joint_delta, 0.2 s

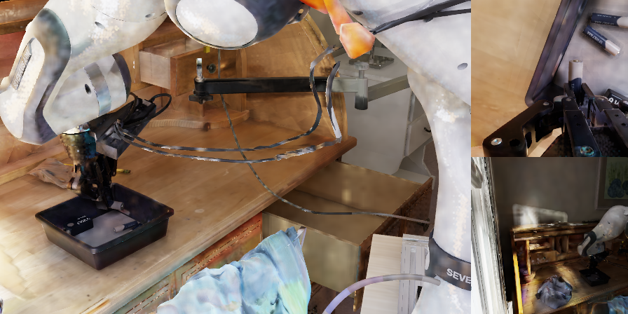R joints 41 52 -56 -110 42 137 -30, 596 -161 222, -3 -24 -97, 4 97 -24, 14. Camera 108 661 715, 26 -88 -40, -96 -28 0

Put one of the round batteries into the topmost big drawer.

R556466439480454435522486
